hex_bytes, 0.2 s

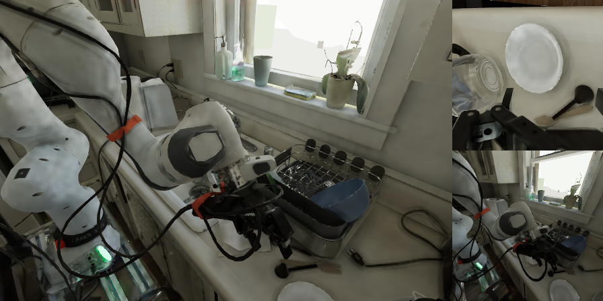R 99 442 277, 43 78 -44, -55 62 56, 84. Camera 575, 0 54 84, 100 0 0

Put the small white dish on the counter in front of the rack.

800800800800800800010
